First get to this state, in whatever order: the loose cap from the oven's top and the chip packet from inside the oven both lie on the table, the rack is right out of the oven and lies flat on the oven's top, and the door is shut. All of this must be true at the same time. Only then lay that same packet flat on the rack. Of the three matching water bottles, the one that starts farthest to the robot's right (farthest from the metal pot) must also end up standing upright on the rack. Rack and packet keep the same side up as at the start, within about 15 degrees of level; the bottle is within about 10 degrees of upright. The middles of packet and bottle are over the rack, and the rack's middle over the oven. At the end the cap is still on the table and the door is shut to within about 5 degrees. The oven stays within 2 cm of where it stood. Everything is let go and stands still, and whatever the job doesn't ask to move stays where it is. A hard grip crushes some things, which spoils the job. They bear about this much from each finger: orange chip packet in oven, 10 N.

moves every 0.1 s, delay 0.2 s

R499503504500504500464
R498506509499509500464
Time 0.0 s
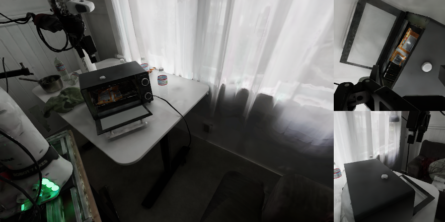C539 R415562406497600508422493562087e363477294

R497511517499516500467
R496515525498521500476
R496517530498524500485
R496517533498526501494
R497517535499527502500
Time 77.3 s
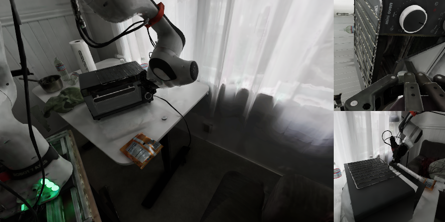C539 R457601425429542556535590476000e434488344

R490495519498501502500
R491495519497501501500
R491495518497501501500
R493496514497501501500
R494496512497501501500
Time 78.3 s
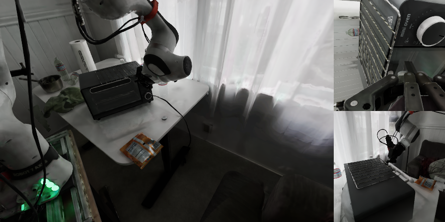C539 R452600432429542556535591476000e431487345

R500498505497501502500
R500498504497501502500
R500498504
R501499503
R502499502
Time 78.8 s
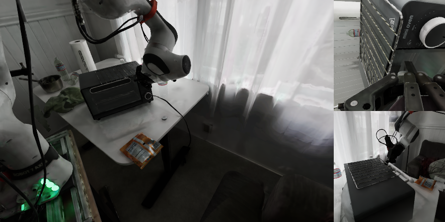C539 R451599433429542556534591475000e431487346

R503500501
R503501500
R502501500
hold
hold
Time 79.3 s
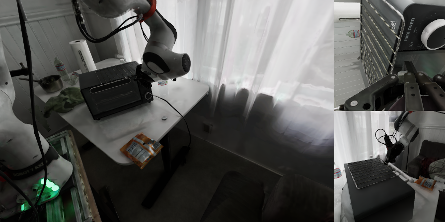C539 R452599434429543556533590473000e431487346

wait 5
R511496491
R522491483
R530484480499496496540
R534479478497493492540
R529476487493488487540
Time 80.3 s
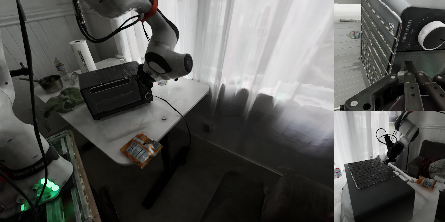C539 R455598433429543556533590473001e431487346

R523473495491484484540
R517471502489482481532
R514471505488481480523
R514472506488481479515
R515473505488482479506
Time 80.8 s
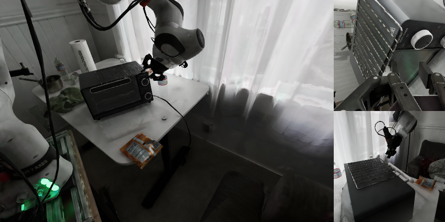C539 R466590431431558543552581474041e430486346

R517475505489482479500
R519477505489482479500
R519483509491482479500
R520488513493482479500
R520497520495482479500
